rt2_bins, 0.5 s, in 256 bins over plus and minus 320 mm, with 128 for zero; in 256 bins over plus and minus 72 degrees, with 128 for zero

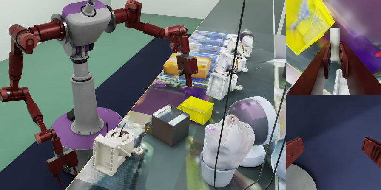R 441 -410 -382, 32 -1 -95, -1 -100 1, 92. L 750 240 131, 26 -3 -96, -88 41 -25, 12. Base. Camera 1589 -877 849, -64 59 -50, 68 74 0

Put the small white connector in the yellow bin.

0 128 128 128 128 128 128 0 152 104 126 118 120 178 255 128 128 128
